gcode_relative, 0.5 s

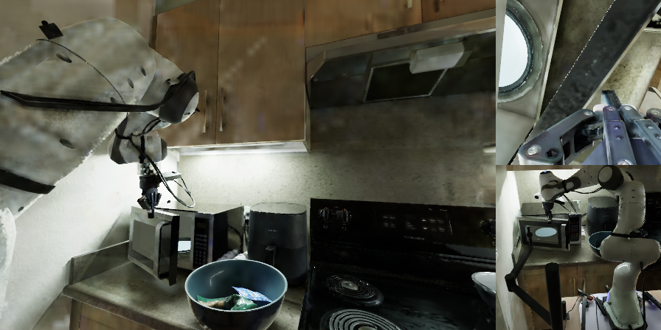R 577 367 268, 13 2 -99, -96 -25 -14, 0. Camera -44 -309 423, 92 37 7, 37 -93 2

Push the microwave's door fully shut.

G91 G1 X29.0 Y-7.1 Z-0.6 A0.0 B0.0 C0.0 S0.0
